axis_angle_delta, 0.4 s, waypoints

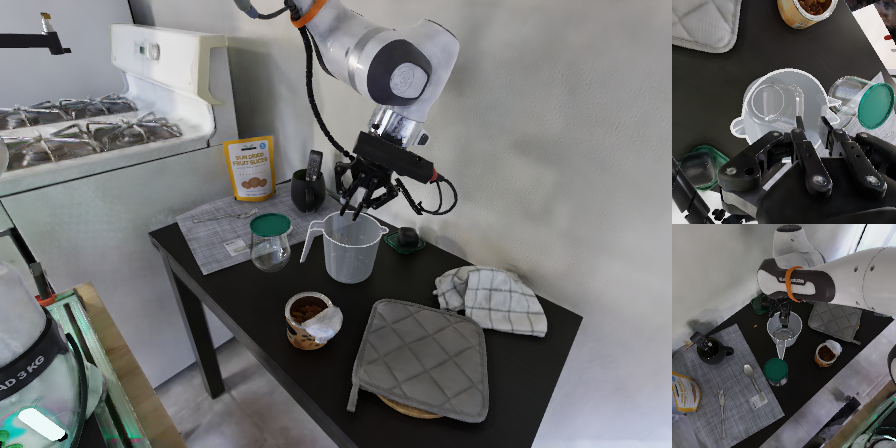R 540 -58 161, -26 25 -93, -58 73 36, 24. Camera 104 -442 507, 60 58 -54, 71 -70 3

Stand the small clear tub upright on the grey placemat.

position: 0.8 0.2 -1.3; rotation: 0.75 -0.49 0.44 3.0; gripper: 2.4
